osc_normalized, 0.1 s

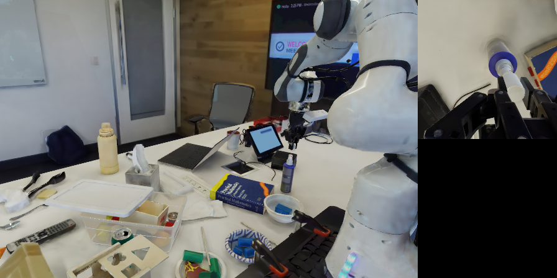R 490 467 230, 0 -1 -100, -99 10 0, 23. Camera -559 -98 652, 64 69 -33, 74 -67 3

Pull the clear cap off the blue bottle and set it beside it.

[0.005, -0.056, -0.018, 0.000, 0.000, 0.000, 1.00]
